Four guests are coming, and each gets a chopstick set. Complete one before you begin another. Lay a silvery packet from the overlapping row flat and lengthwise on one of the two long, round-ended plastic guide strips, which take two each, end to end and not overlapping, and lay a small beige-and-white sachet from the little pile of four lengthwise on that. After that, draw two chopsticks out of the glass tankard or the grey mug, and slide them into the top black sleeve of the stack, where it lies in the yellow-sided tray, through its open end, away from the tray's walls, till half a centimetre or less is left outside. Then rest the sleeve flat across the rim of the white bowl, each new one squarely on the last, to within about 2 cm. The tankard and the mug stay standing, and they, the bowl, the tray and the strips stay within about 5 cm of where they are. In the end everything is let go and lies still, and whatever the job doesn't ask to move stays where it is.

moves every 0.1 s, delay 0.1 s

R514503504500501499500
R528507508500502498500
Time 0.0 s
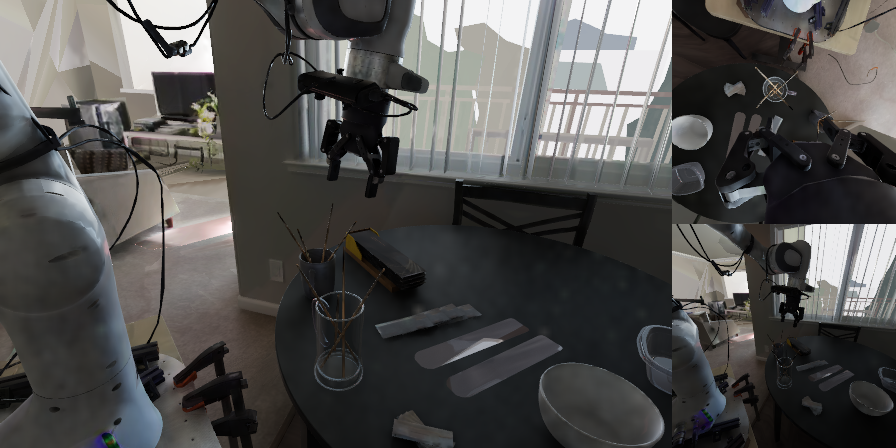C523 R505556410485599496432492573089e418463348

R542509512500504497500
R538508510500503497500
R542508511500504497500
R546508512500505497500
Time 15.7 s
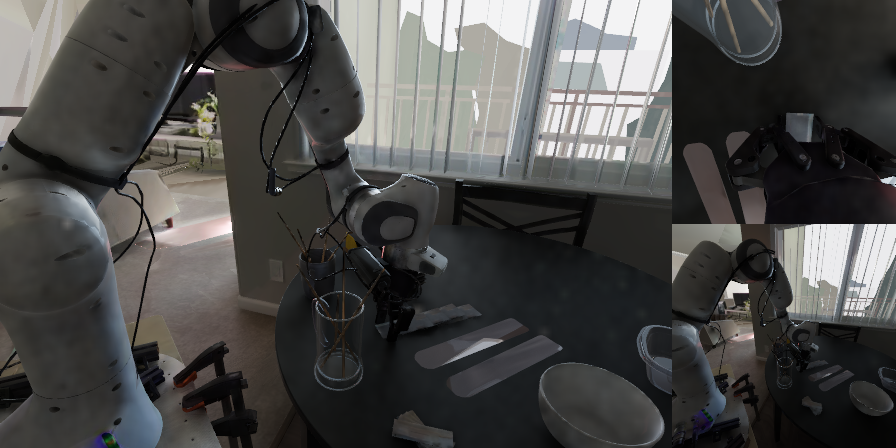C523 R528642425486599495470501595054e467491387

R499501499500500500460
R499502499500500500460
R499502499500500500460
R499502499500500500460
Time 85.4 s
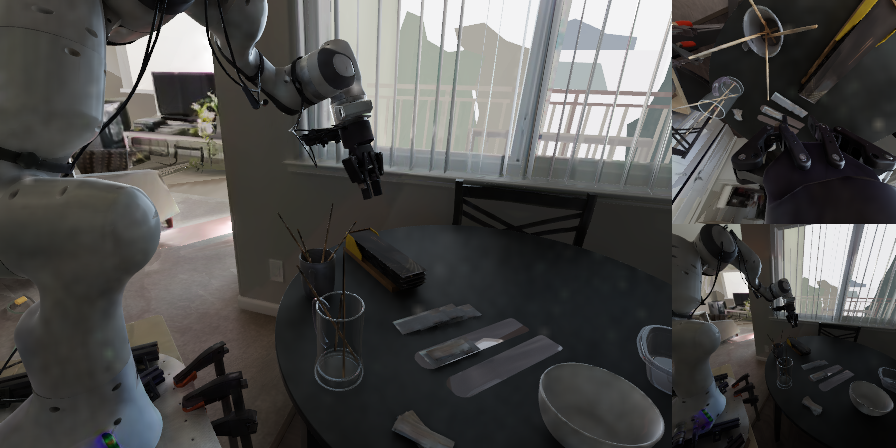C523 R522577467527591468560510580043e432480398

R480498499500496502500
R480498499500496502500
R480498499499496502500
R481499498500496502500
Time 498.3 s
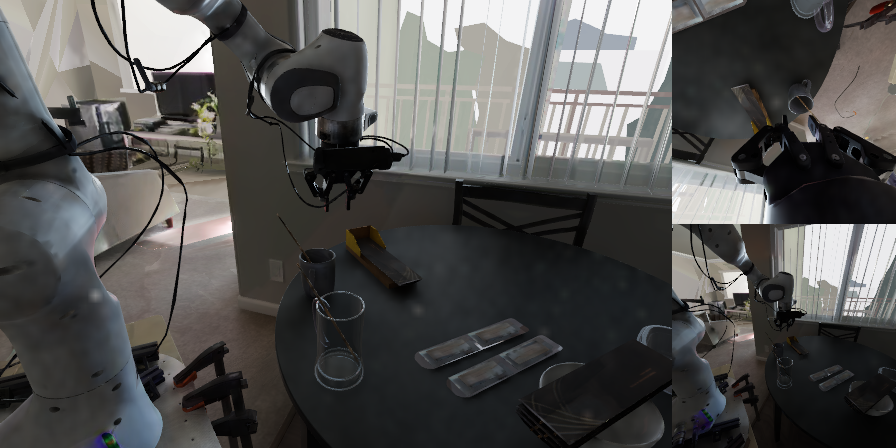C523 R499577449499595530401504485042e419463360

R466485524506489493500
R473486522506492494500
R471487522506491494500
R469489523506491493500
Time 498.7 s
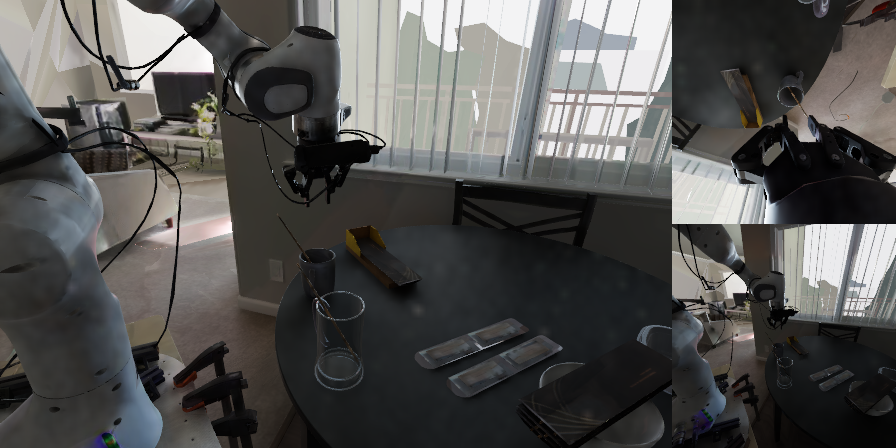C523 R488575454500594533404509474042e412463358

R465490526506489493500
R472490523505492494500
R471492523506491494500
R470495524506490494500
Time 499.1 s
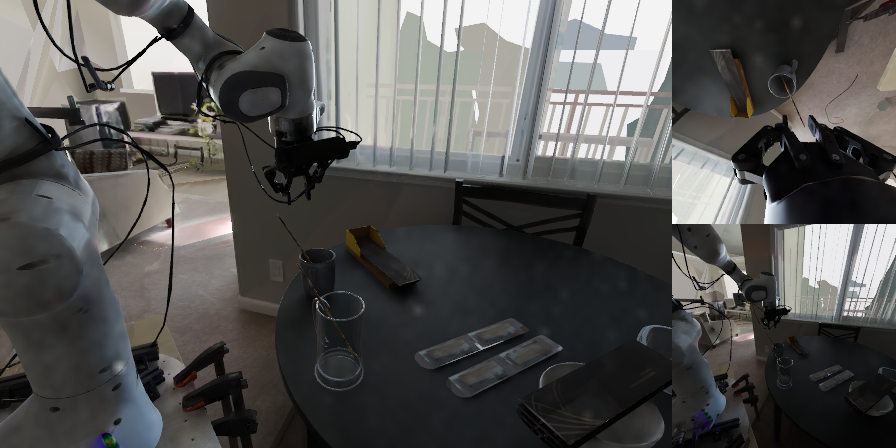C523 R478575458501593536408514464042e407464356

R466497526507489494500
R472497524506492495500
R475498522506493495500
R480499520505494495500
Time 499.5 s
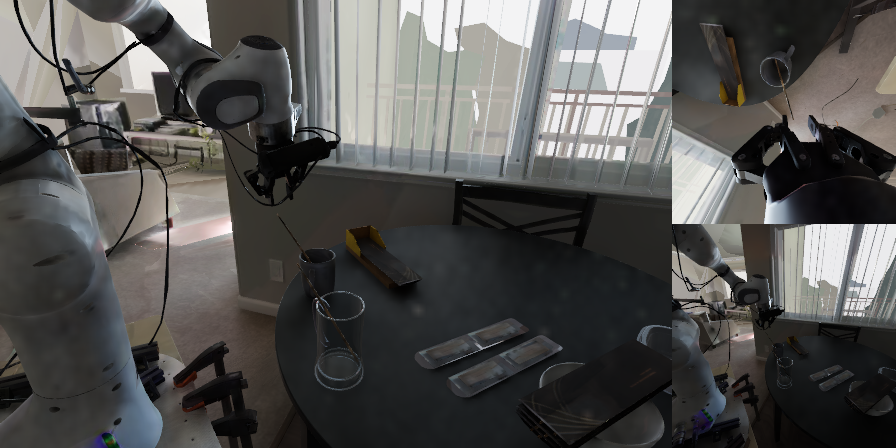C523 R467577462501592539413520455042e405464354

R483500519505494496500
R485499519505495497500e509499501
R488498519505496497500
R491498519504497498500
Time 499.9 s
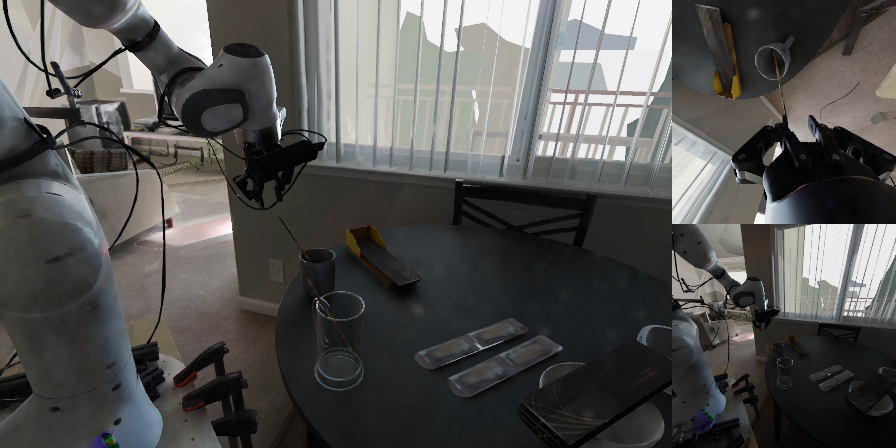C523 R461580464502591540417524450042e404464354

R493498518504497499500
R495498518504498500500
R495498519504498500500
R495498519504498500500
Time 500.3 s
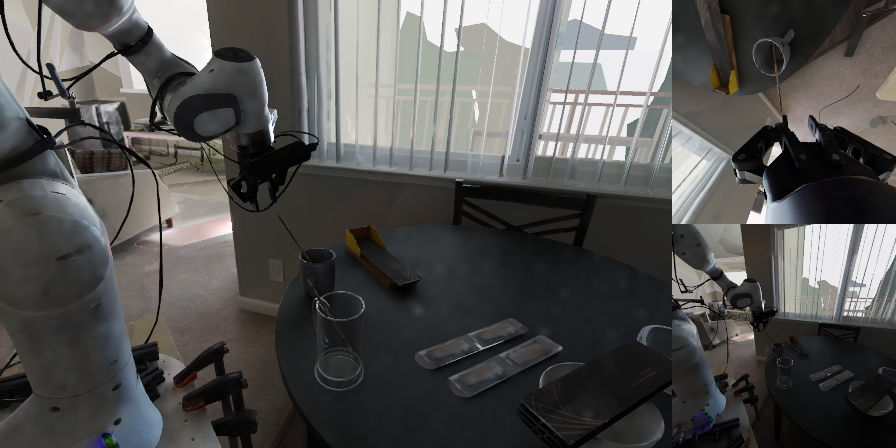C523 R458581465503591541419526447042e405464354

R496497518504499500500
R498496517504499500500
R500494516504500500500
R500493516504500501500
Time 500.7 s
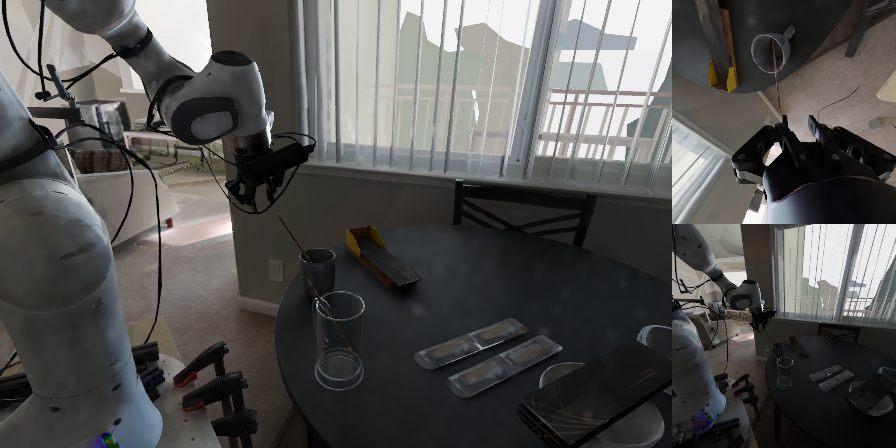C523 R457582465503591542420527446042e405464354

R501493516504501501500
R501493516503501501500
R501494515
R501495512
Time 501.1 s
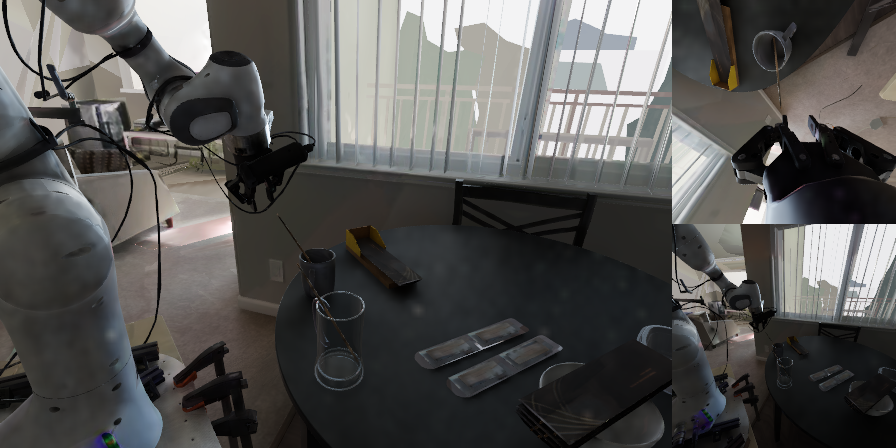C523 R457581467503590543421528446042e406464354

R501497508
R501499504
hold
hold
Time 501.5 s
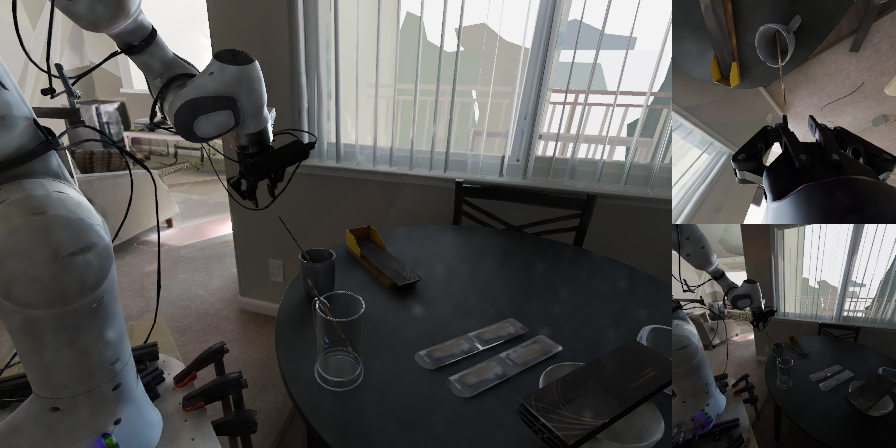C523 R457580469502590544420528447042e407463356

hold
hold
hold
hold
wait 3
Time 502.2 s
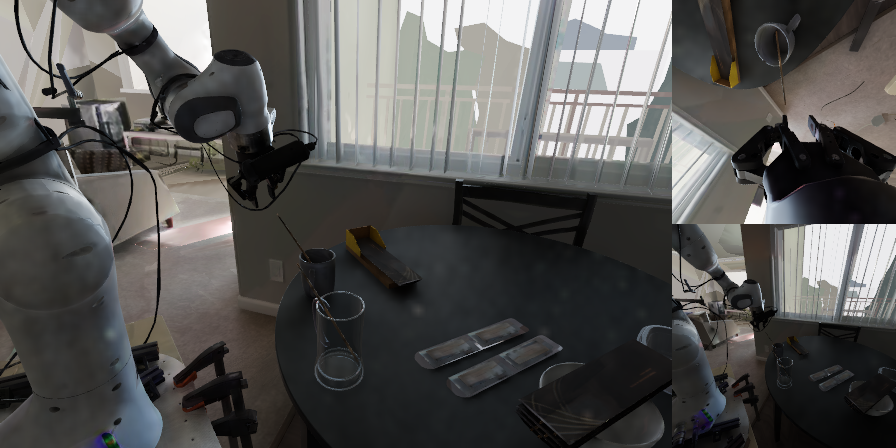C523 R457580470502590544420528447042e408463356

hold
hold
hold
hold
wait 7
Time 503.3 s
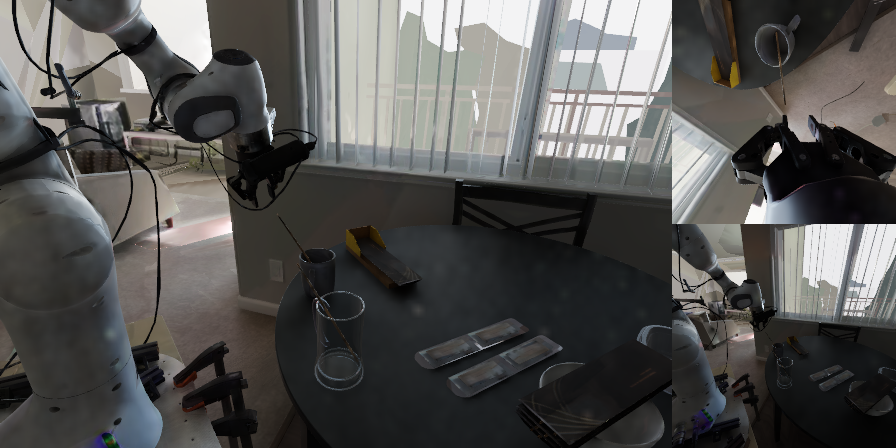C523 R457580469502590544420528447042e408463355

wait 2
R513506496505499497500
R526512491510498494500
R527513491510498494500
R526526496508497495500
R522532504505497496500
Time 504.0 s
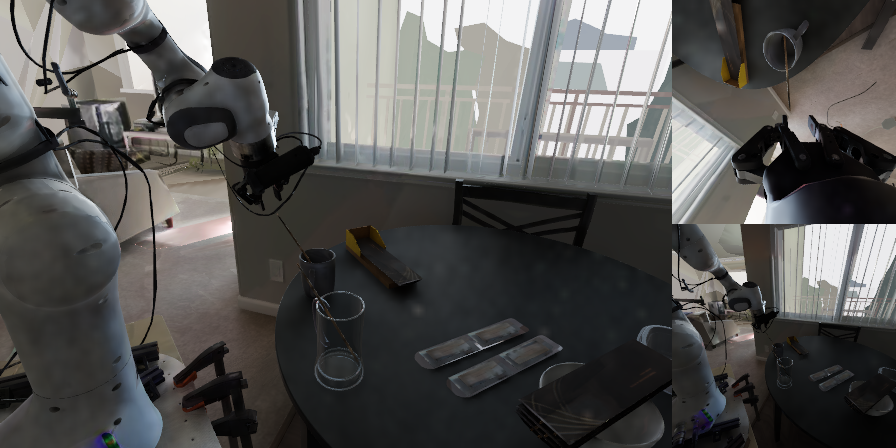C523 R462581467506585552421536450042e410463356

R519536510504497497500
R516529513502498498500
R515526515
R513523516
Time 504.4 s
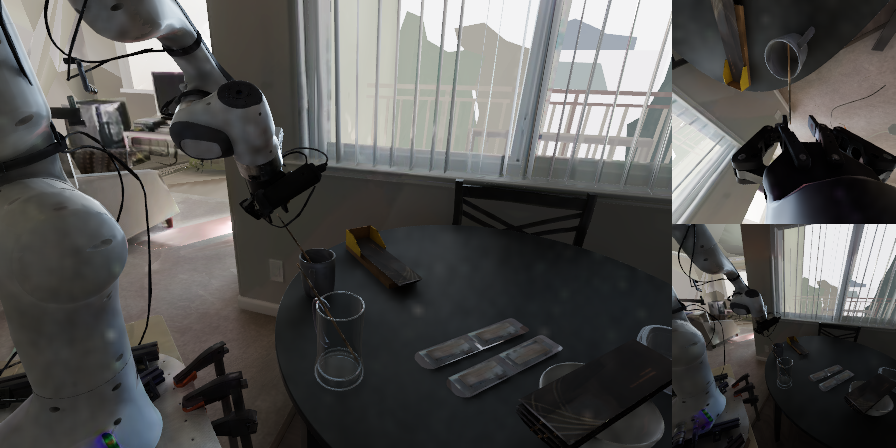C523 R466589466507583555423540450042e416464362

R512521515
R511519514
R511518513
R510516511
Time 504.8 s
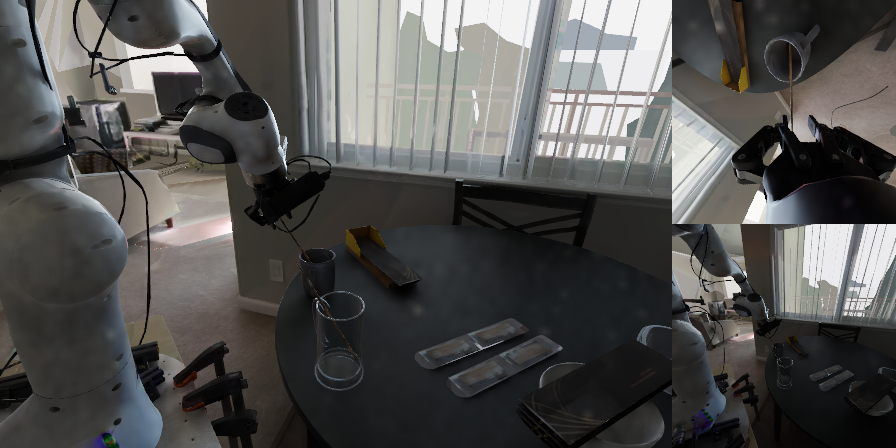C523 R467593468507583556423540450042e421465367

R510516511
R510515510
R510514509
R509512508
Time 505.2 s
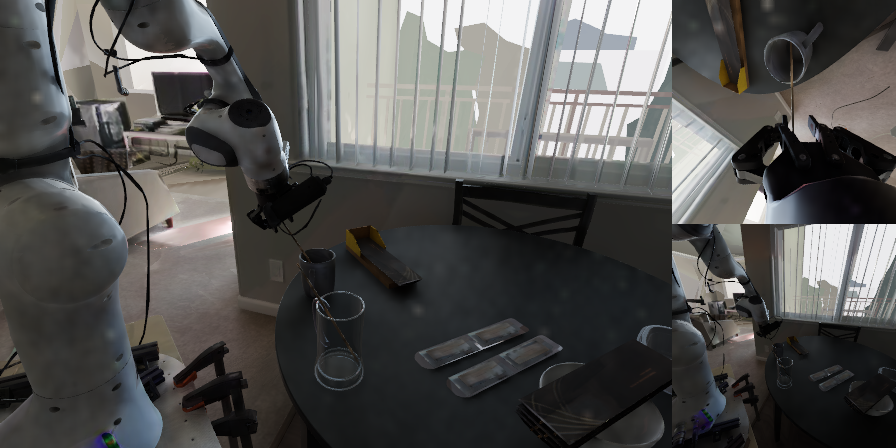C523 R468596470507583556423540450042e424466370

R508510507
R508508506
R507506505
R507506505
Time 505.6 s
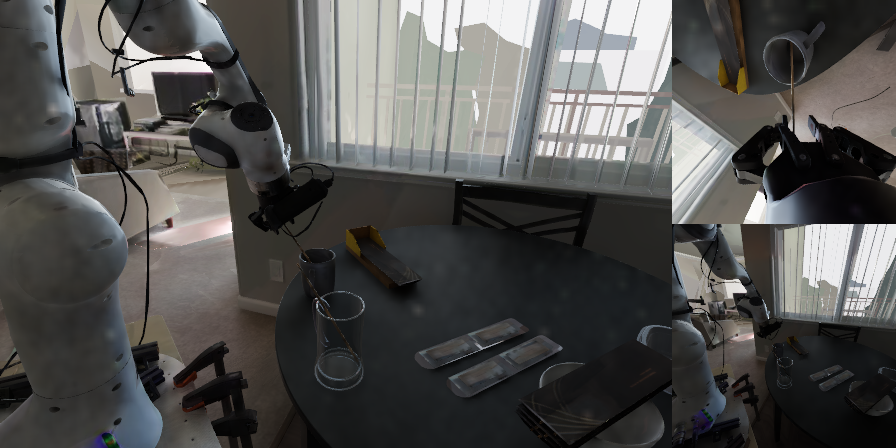C523 R468597470506583556423540450042e425466372

R507506505
R506506504
R505505503
R503503502
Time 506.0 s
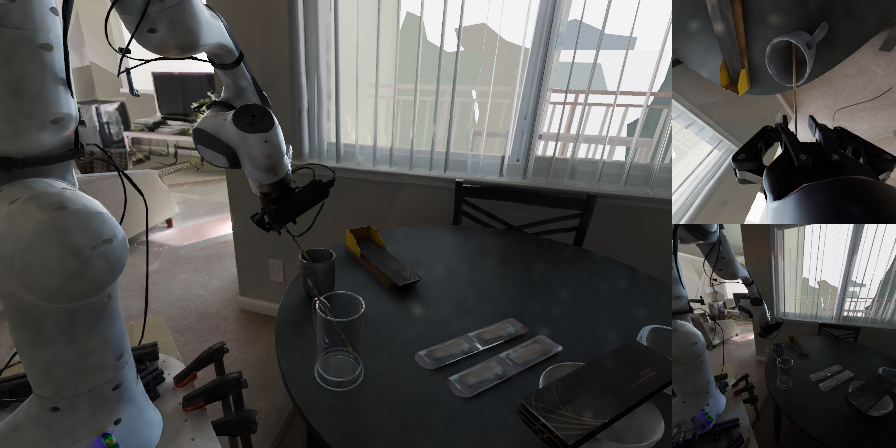C523 R469598471507583556423540450042e427467373

hold
hold
R498498500
R498498499
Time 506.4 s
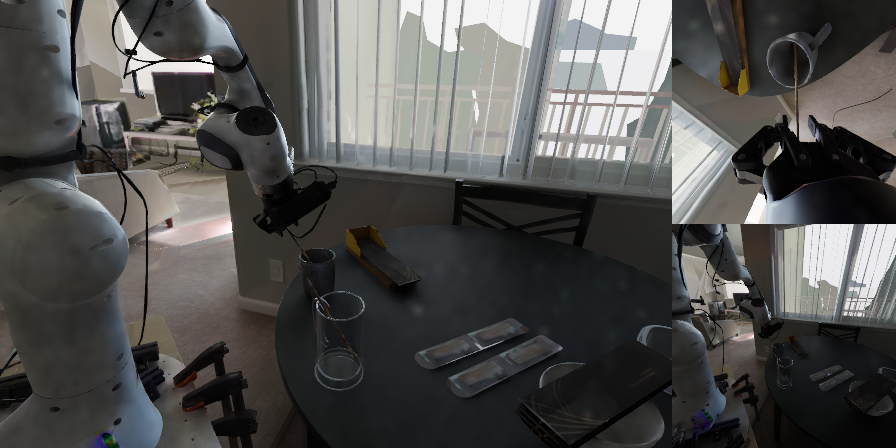C523 R470599472507583555423540450042e428467375

R499498499
R500498499
R500498499
R500498499
R500498499
R500498499
R500498499
R500498498
R499499498
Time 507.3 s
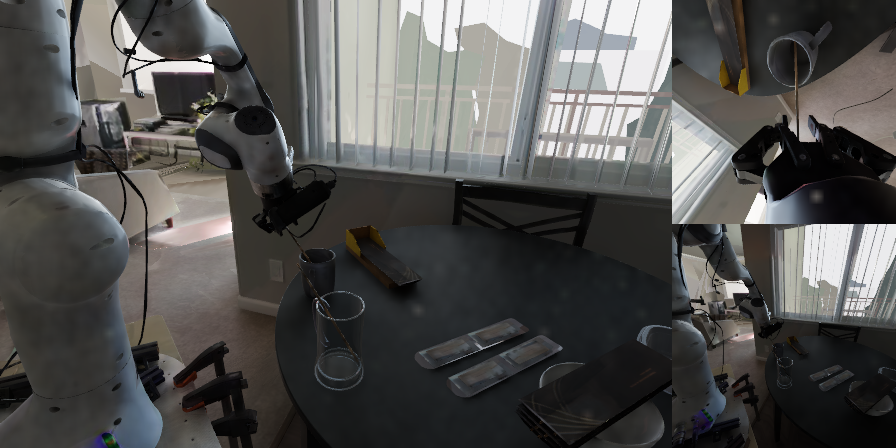C523 R470599472507583556423540450042e428467375

R499500498
R499501498
R499501498
R499501498
hold
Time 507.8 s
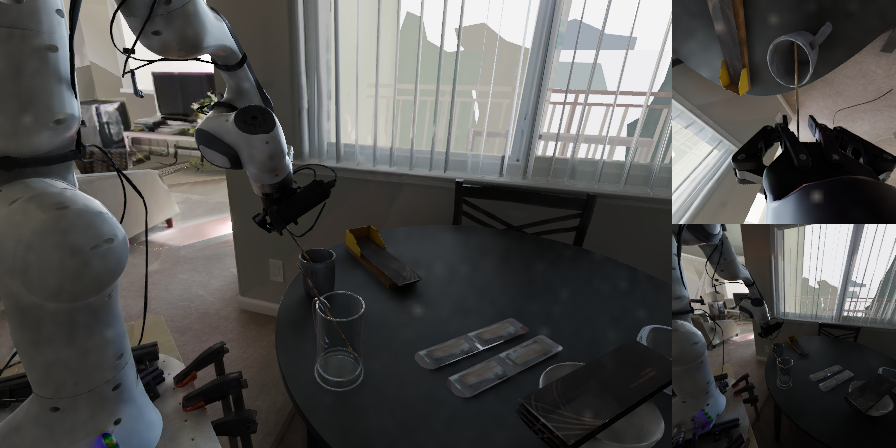C523 R470599472508583556424541450042e427467374

hold
R500497498501497502500
R501495497502495505500
R501496497502495505500
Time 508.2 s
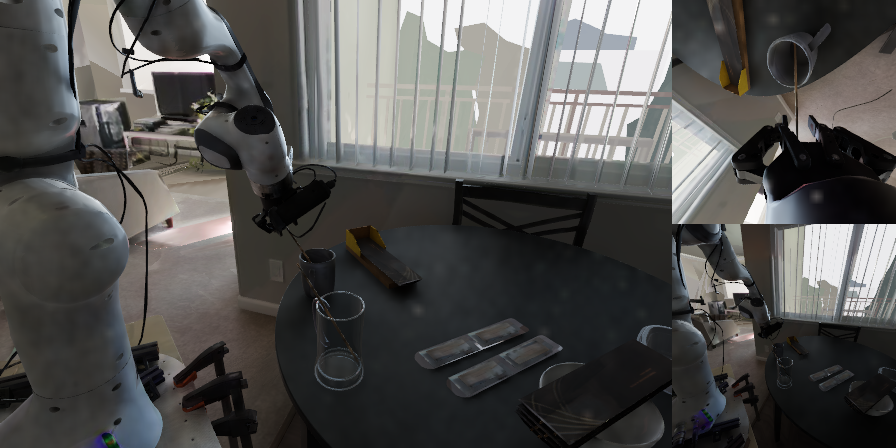C523 R470599472507583556424540449042e427467374

R501497497502497504500
R499498498501498503500
R497499500
R497500501
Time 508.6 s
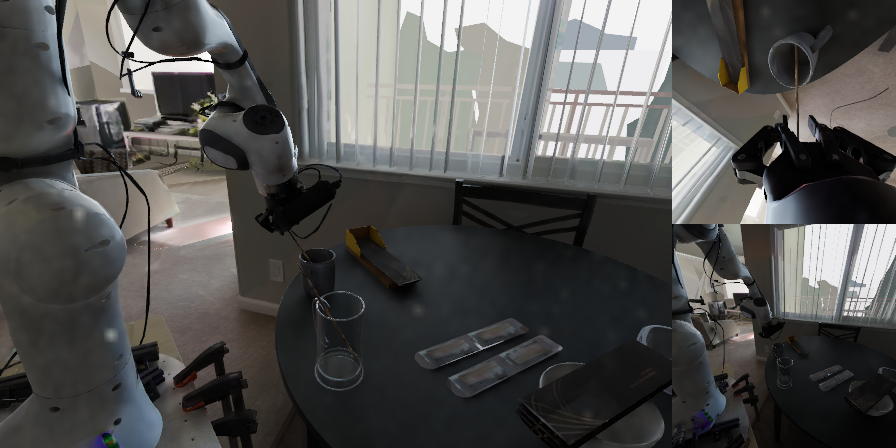C523 R471598471504582557424539448042e427466372

R497500501
hold
hold
hold
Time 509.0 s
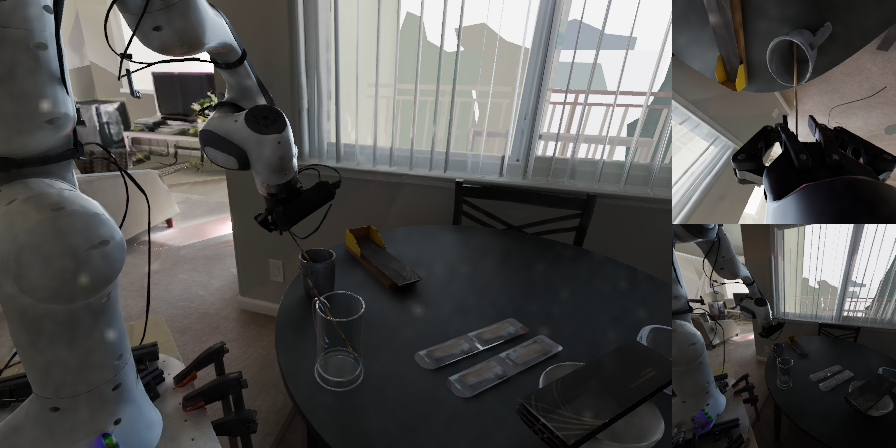C523 R470598471502582557425538447042e427466372

hold
R500500501500500500460
R500500501500500500460
R500500501500500500461
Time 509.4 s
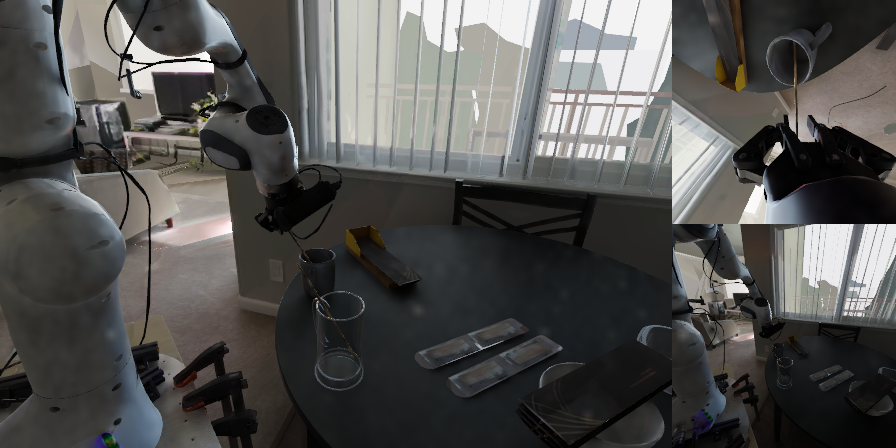C523 R470598471501582557424538447034e427466372

R500500500500500500471
R500500500500500500480
R500500500500500500490
hold
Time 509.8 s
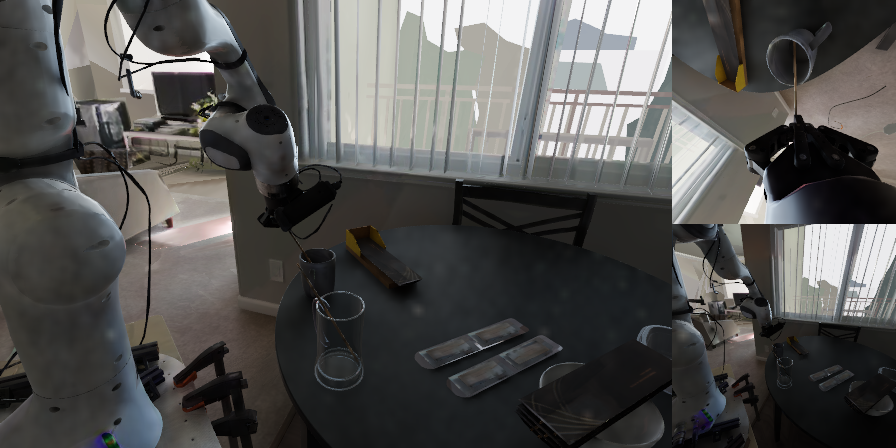C523 R470598471501582557424538447001e427466372

hold
hold
hold
R500500501
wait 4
R500500501500500500540
R500500500500500500540
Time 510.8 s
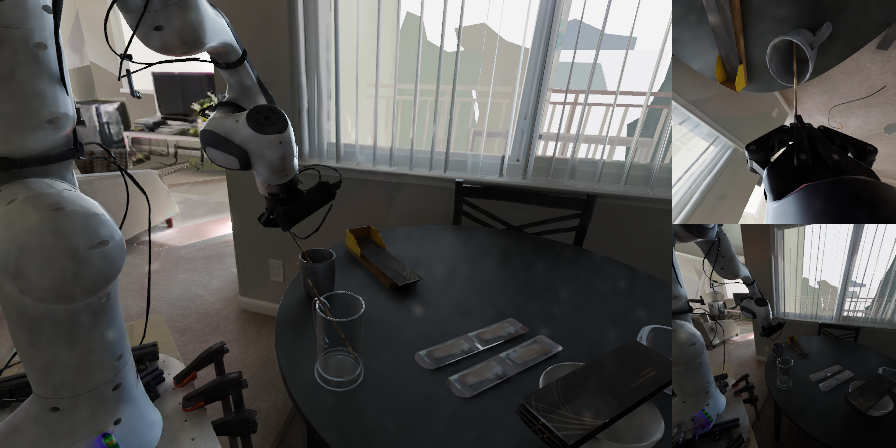C523 R470598471501582557424538447002e427466372

R500499500500500500539
R500499500500500500530
R497488496500500500521
R493477492500500500512
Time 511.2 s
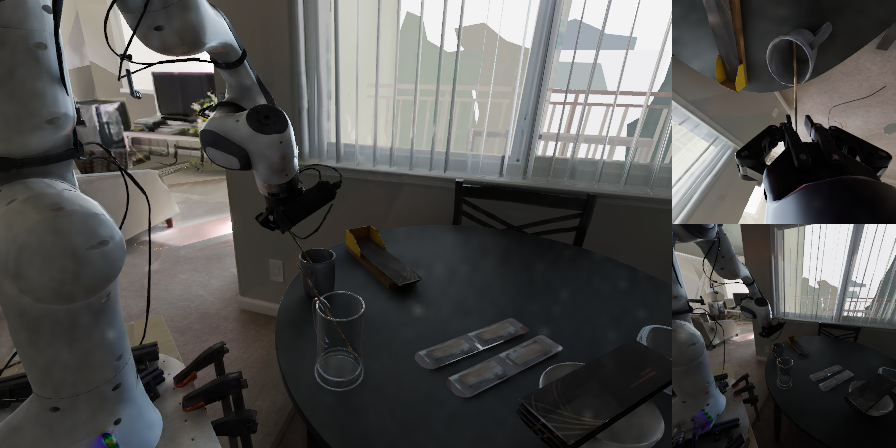C523 R470598471501582557424538447035e426466371

R481466484500501499500
R468458477500503497500
R463464476500503497500
R463473478499503497500
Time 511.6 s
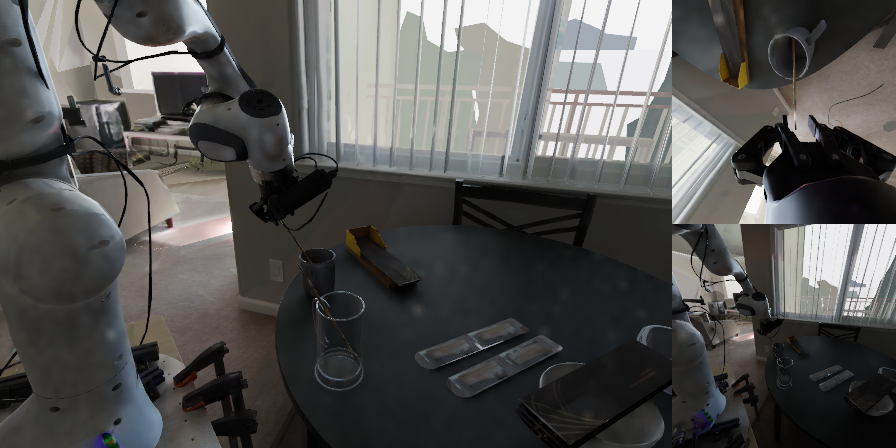C523 R467590469502582557424538448043e420464364

R471483481499502497500
R480491485499502497500
R486495489499502497500
R490497492499502497500
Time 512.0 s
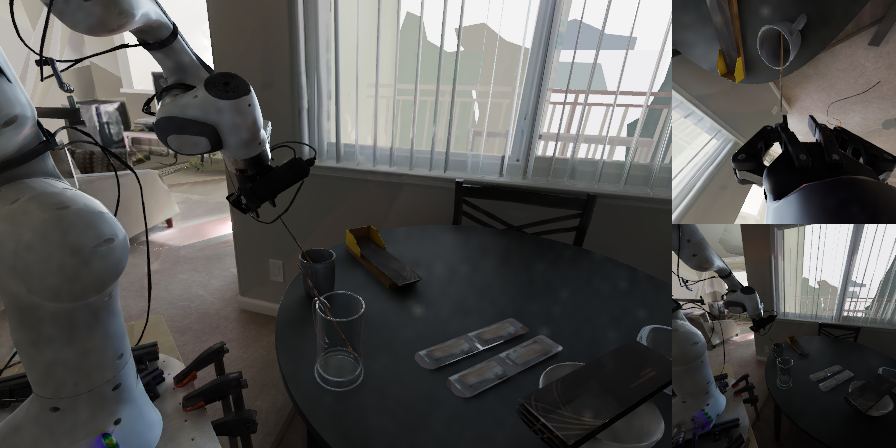C523 R457584464504582556423539449043e410463354

R491497494500502497500
R492496495500502497500
R492495495500502497500
R493495496500502497500
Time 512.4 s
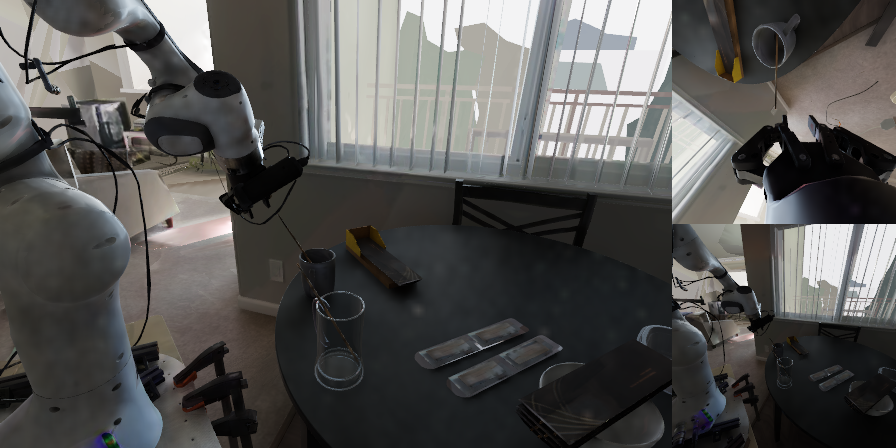C523 R455584463504583556423538449043e407463352

R495496497500501497500
R498497498500501497500
R500498498500501497500
R500498499500501497500
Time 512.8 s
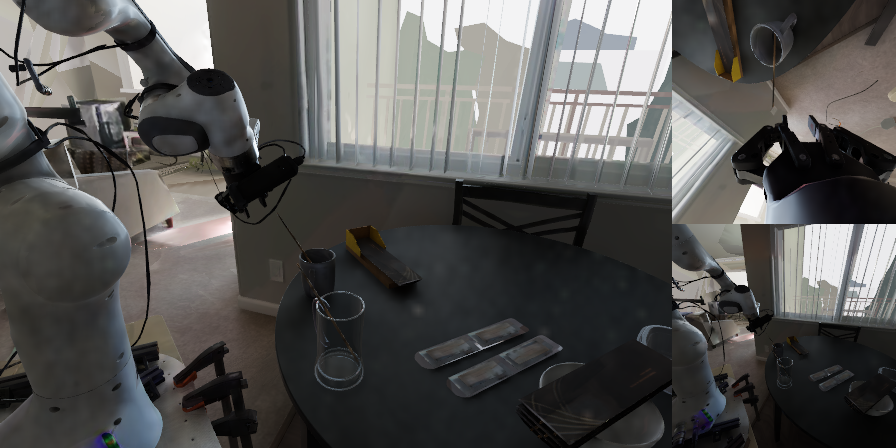C523 R453583462505583556423539449043e405463350

R500498499500501497500
hold
hold
hold
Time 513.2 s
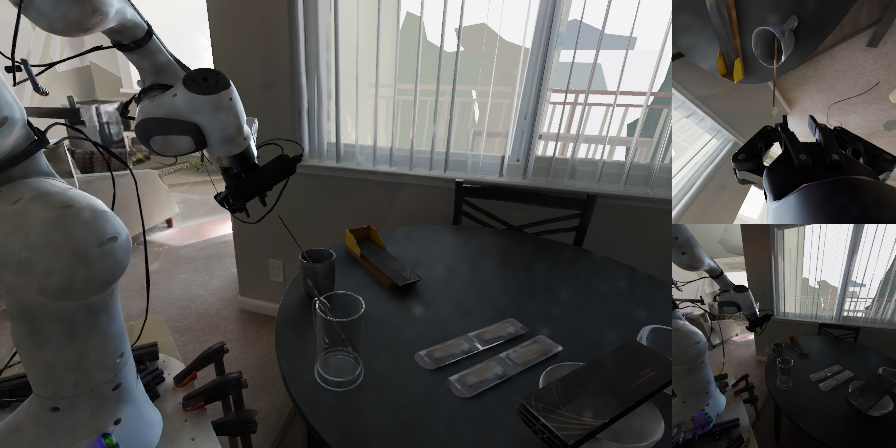C523 R453583462507583556423540450043e405463350

hold
hold
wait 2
R513506507500501500500
R526512513500502499500
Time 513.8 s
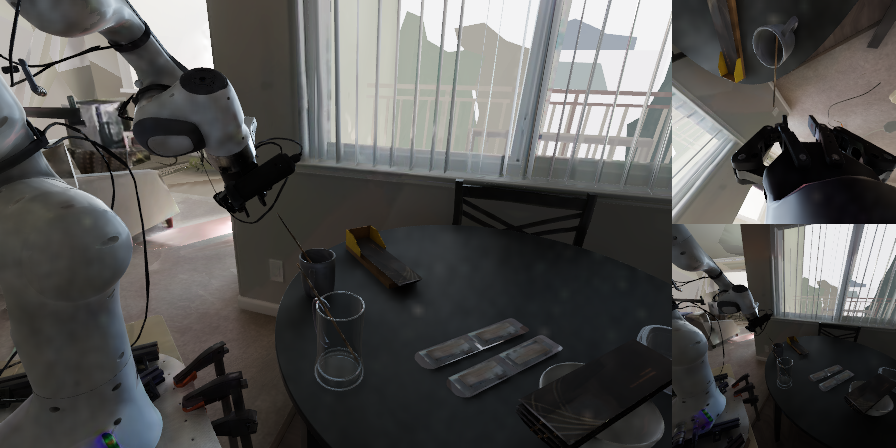C523 R453583462508583556423541450043e405463350

R534516518
R538524523500502500500
R538530525499502501500
R535532525499502501500
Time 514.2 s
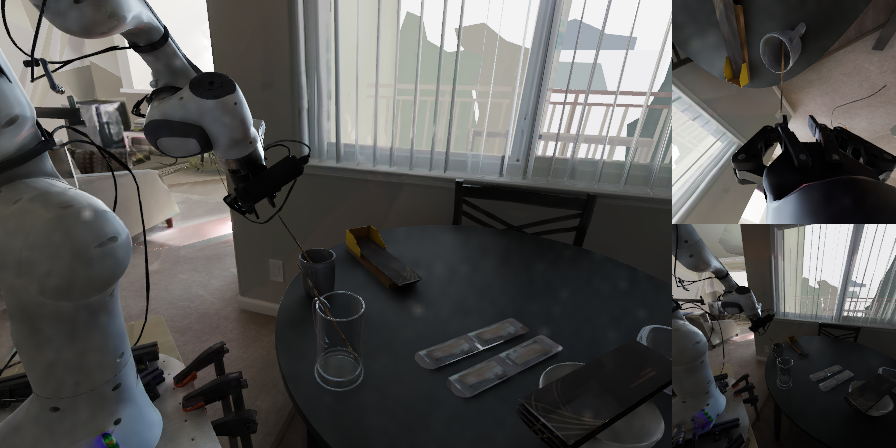C523 R459585464510582556423542452043e410463356

R531530523
R523523519
R519520516
R515517514
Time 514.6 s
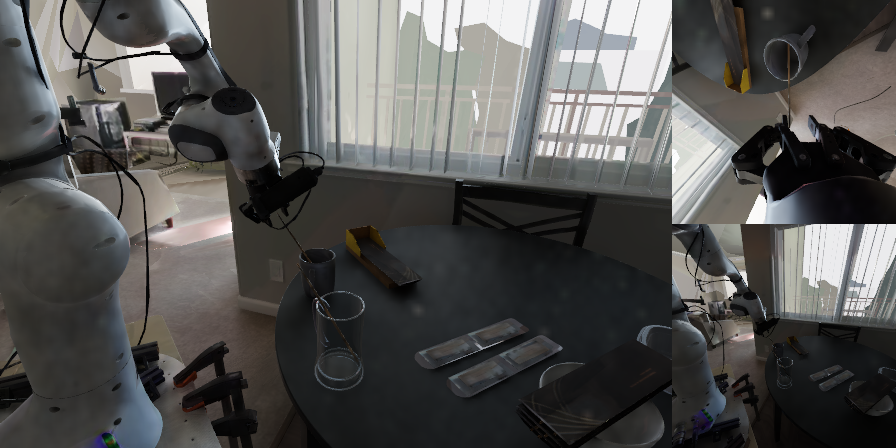C523 R465592468511583554422541453043e419464366

R513516513
R513515511
R513515511
R513515510
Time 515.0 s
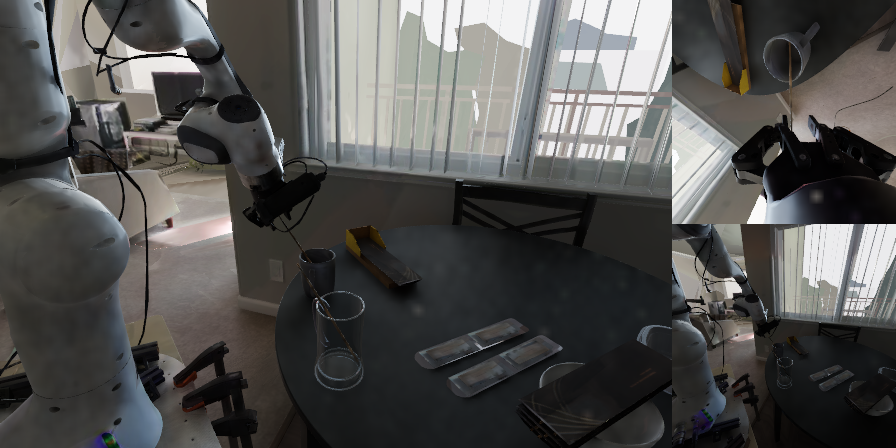C523 R466595470510583555422541453043e423466370

R513515510
R513514509
R512511508
R511509507
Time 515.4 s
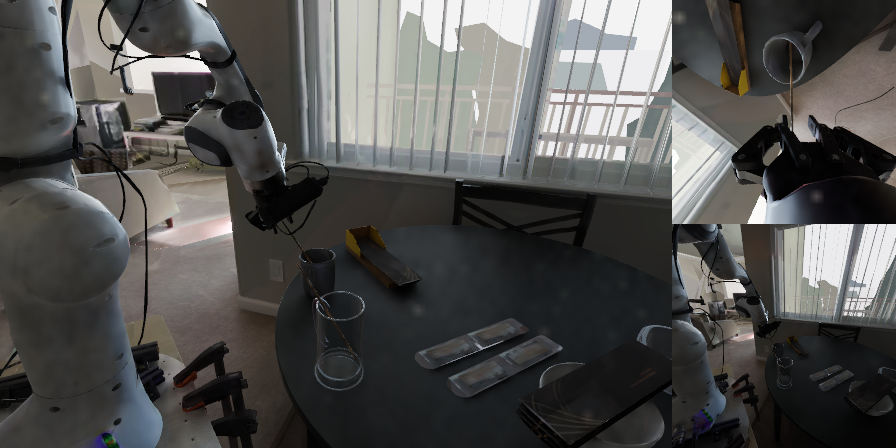C523 R467597471510583555422541453043e425467373

R510507506
R509505505
R509505505
R509505505
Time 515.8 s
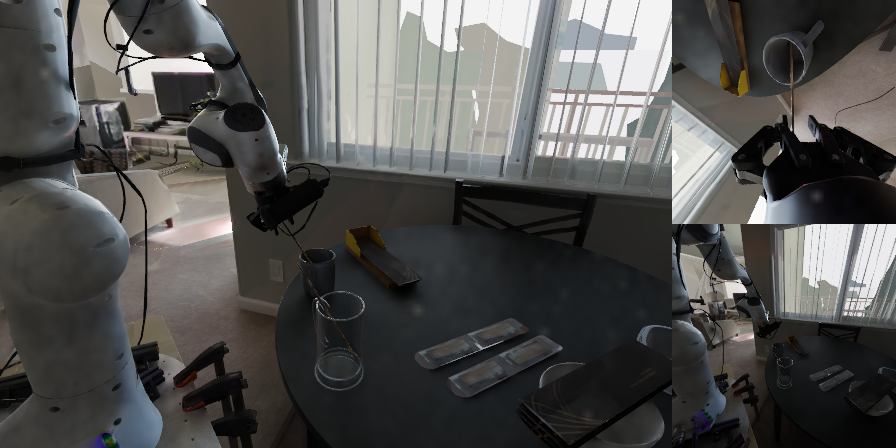C523 R468598471510583555422541453043e426467374

R508505504
R506504503
R503503502
hold
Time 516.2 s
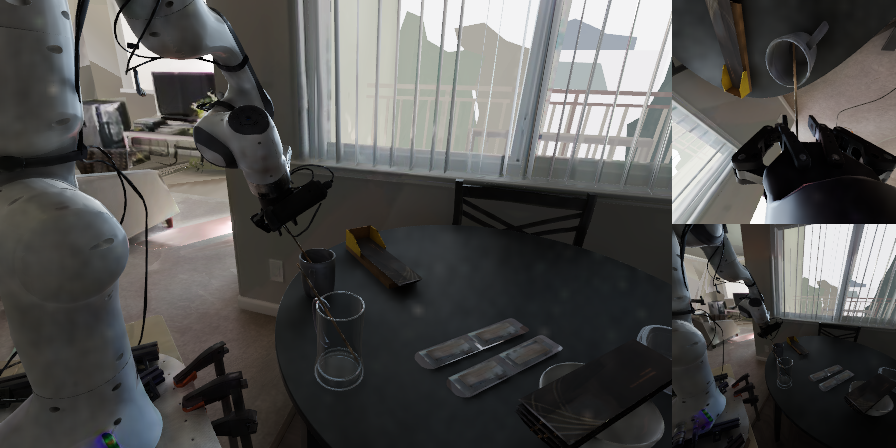C523 R470599472510583555422541453043e428468376

hold
R498498499
R498498499
R498498499
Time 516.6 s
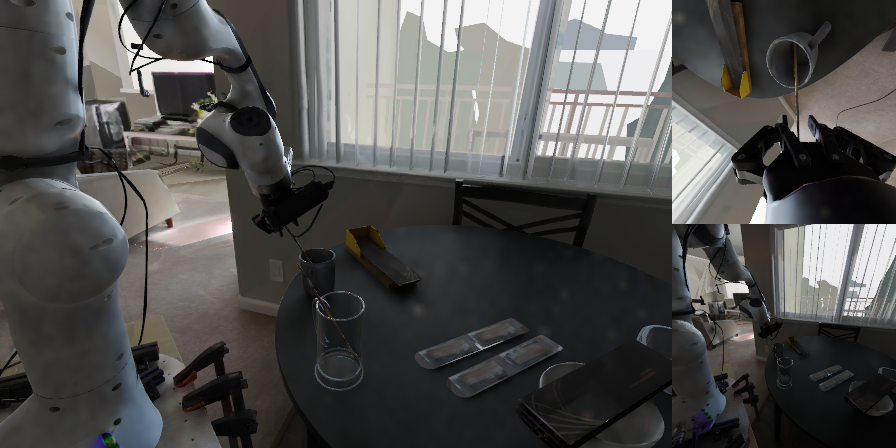C523 R470600473510583555422541453043e429468376

R498498499
R498498499
R498498499
R498498499
R498498499
R498498499
R499498499
R499499498
R499500498
R499501498
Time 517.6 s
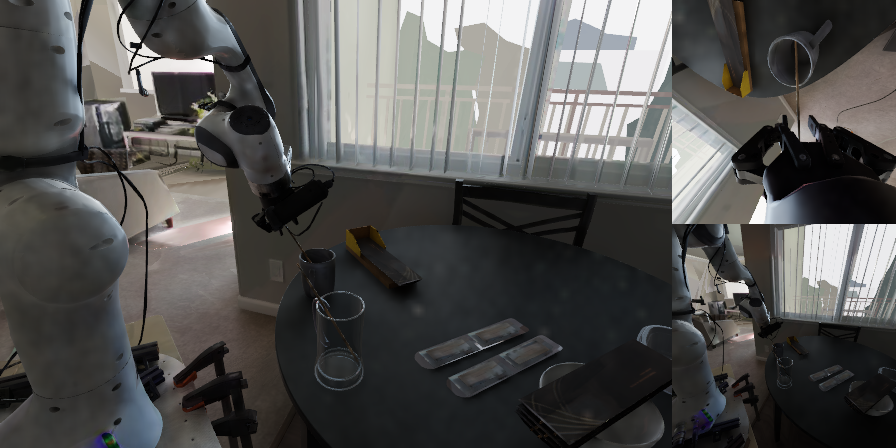C523 R470599473511583555422541453043e428468376

R499501498
hold
hold
hold
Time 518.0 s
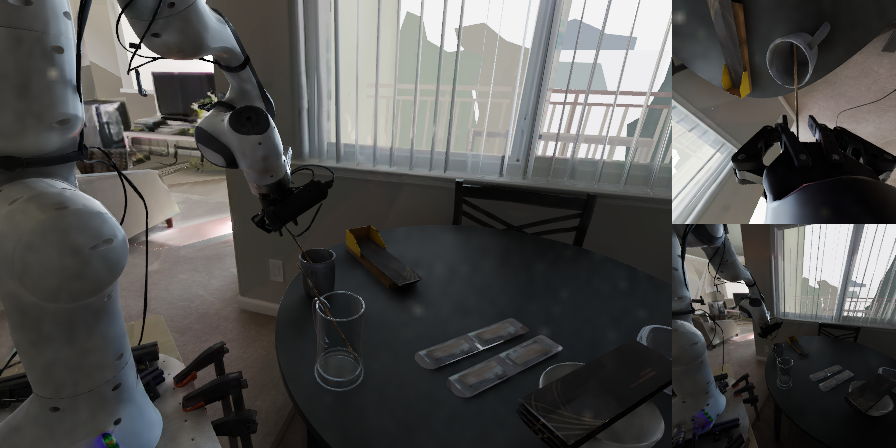C523 R470599472511583555422541453043e428468376

hold
R499500501500501500460
R499500501500501500460
R499500501500501500461
R501500501500501500471
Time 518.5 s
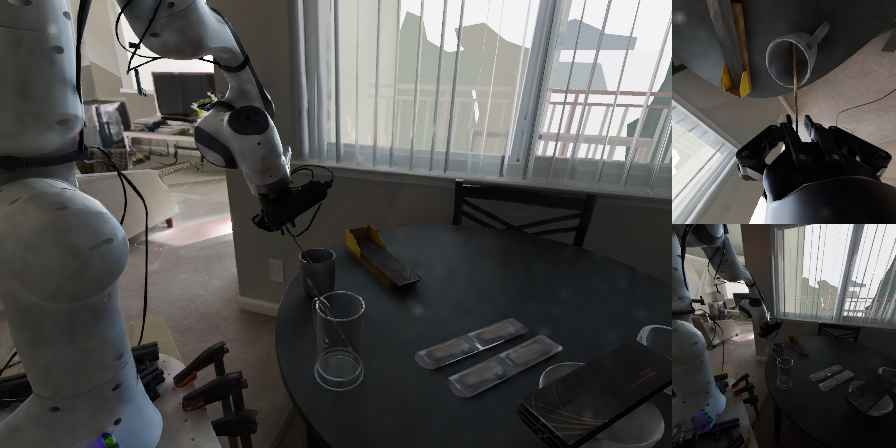C523 R470599472511583555422541453025e428468376

R502500500500501499480
R502499501500501499490
hold
R502500502
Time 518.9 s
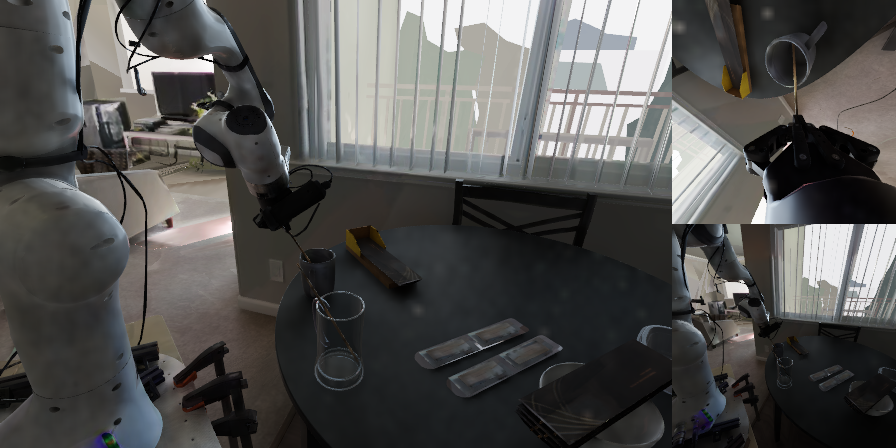C523 R469599472511583555421541454005e428468376

R502501502
R502501502
R502501501
R502502501
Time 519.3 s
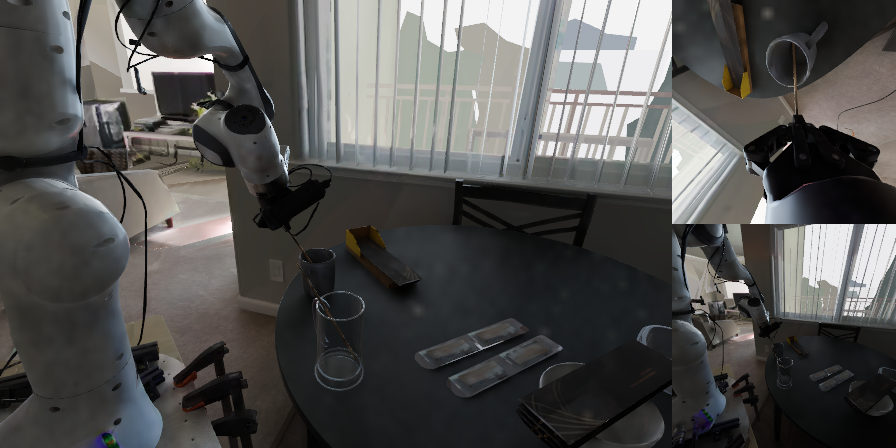C523 R469599472512583555422542454005e428468376

R501502501
R501502501
R501502501
R501502500
hold
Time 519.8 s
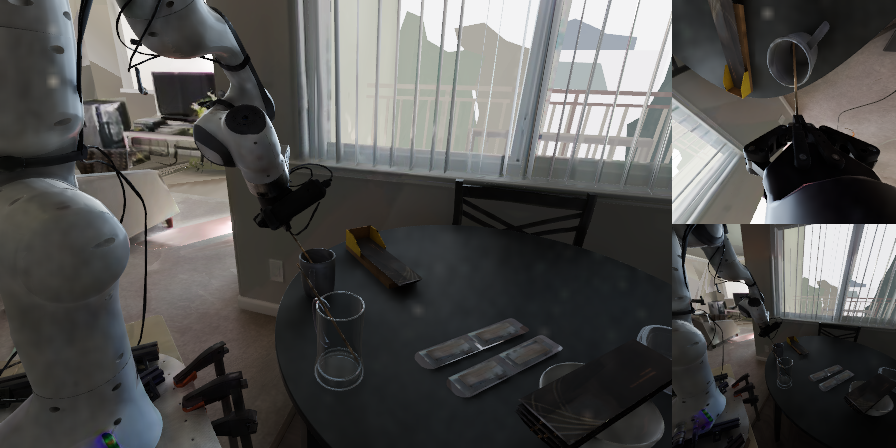C523 R470599473512583555422542454005e428468376

hold
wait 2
R493489502
R487478505
R479465507
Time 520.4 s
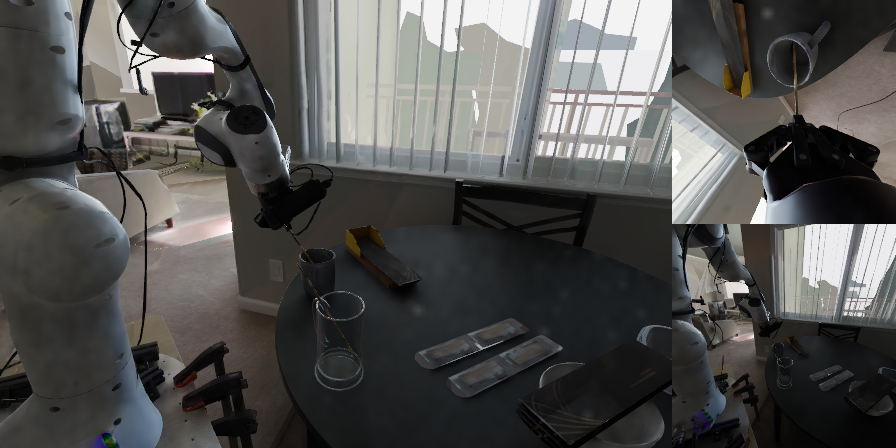C523 R470599473512583555422542453005e428468376

R474463504
R467455501
R469461495
R464455495
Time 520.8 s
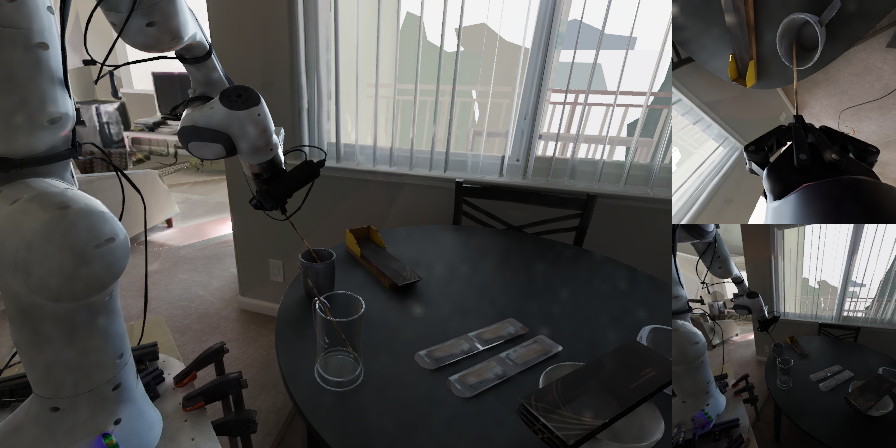C523 R466589479513582555423543453005e423466371

R469466490
R465459491499501503496
R467455489498503505496
R468449489498505506496
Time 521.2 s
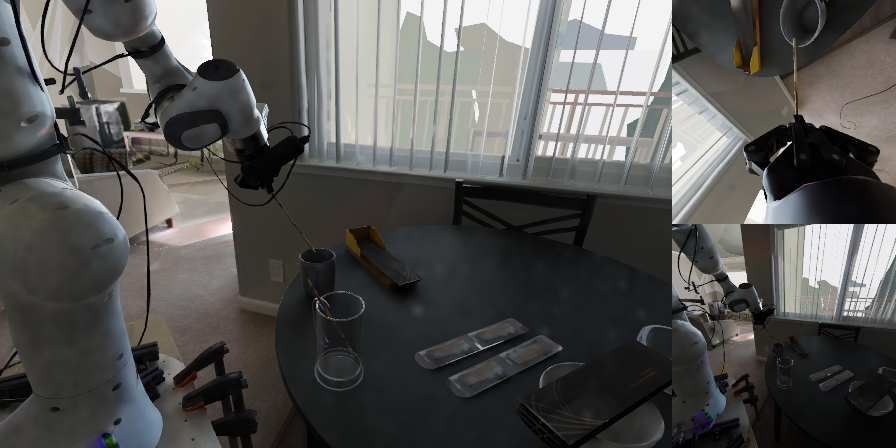C523 R457576483512581557423544454005e414464362

R487461476498511510496
R506477465498517513496
R523494457498520516496
R531504454498522519496
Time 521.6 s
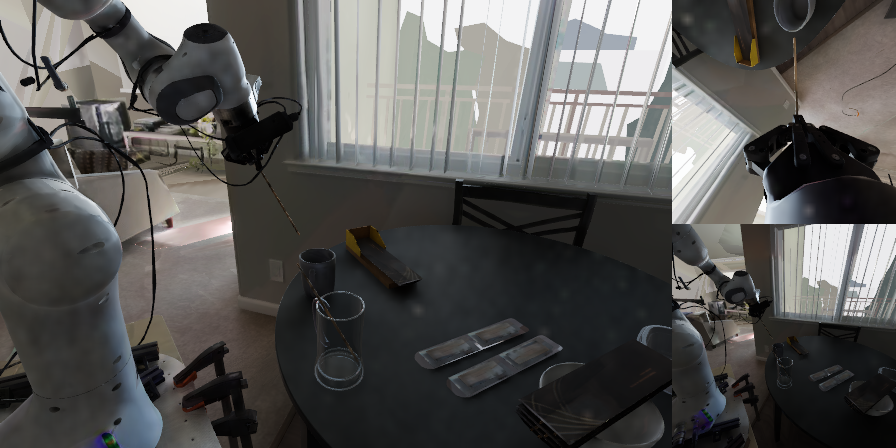C523 R454563481510581558416538462005e404464352

R531509456499523520496
R529509459499523521496
R526509461499523521496
R525508462500522521496
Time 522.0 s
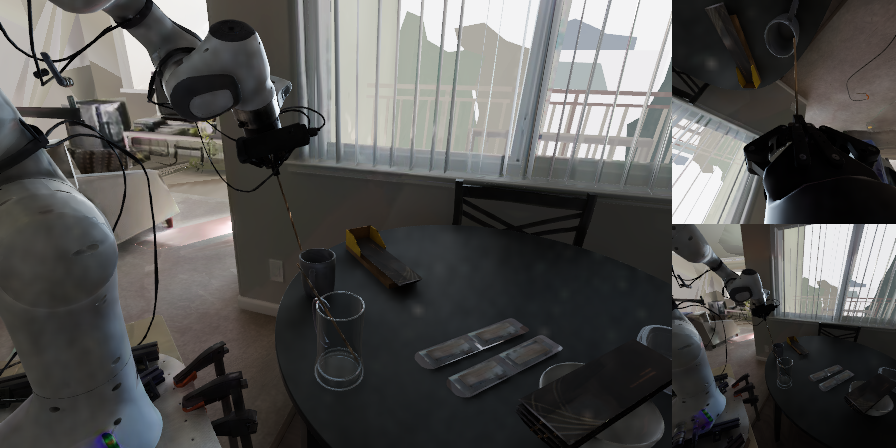C523 R466564472508582557404522482005e403464349

R524508462500522521496
R524508462500522521496
R523509463500522521496
R522509464500523522496
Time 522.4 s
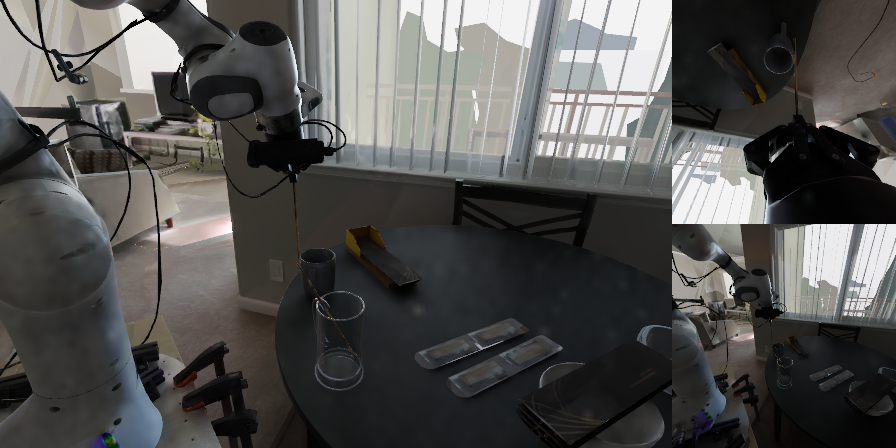C523 R477565464506582557400505503005e404464349

R522510465499523522496
R522511467499522522496
R523513469499522522496
R524515471499522522496
